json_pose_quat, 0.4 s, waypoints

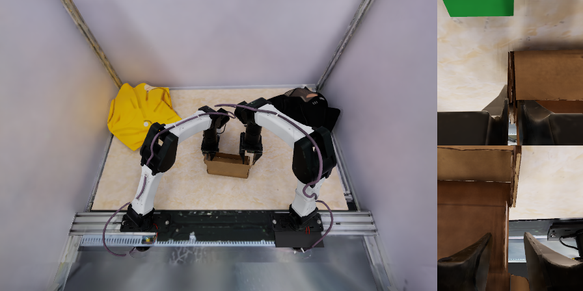R 227 -121 116, -21 4 -98, -12 -99 -2, 37. L 274 46 32, -16 2 -99, -15 -99 0, 7. Camera -111 -19 855, 49 3 -87, 0 -100 -3
{"right": {"position": [0.227, -0.121, 0.116], "rotation": [0.016, -0.992, 0.057, 0.107], "gripper": 0.037}, "left": {"position": [0.274, 0.046, 0.032], "rotation": [0.006, -0.994, 0.073, 0.082], "gripper": 0.007}}

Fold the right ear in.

{"right": {"position": [0.216, -0.128, 0.163], "rotation": [-0.002, -0.996, 0.072, -0.046], "gripper": 0.044}, "left": {"gripper": 0.000}}
